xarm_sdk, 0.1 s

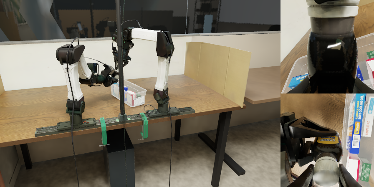R 260 -37 249, 25 29 -92, 38 -91 -18, 29. L 285 -17 168, 37 -91 -18, -88 -29 -38, 30. Camera -1024 196 577, 89 -26 -36, -29 -96 0
right.set_servo_cartesian([259.6, -36.6, 249.2, -168.7, -20.0, 18.8])
right.set_gripper_position(261)
left.set_servo_cartesian([285.3, -16.7, 168.3, -115.8, -65.2, -134.0])
left.set_gripper_position(275)

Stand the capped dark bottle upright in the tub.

right.set_servo_cartesian([263.9, -37.5, 258.4, -165.5, -18.9, 11.1])
right.set_gripper_position(165)
left.set_servo_cartesian([292.5, -12.8, 168.2, -115.7, -64.7, -131.8])
left.set_gripper_position(180)
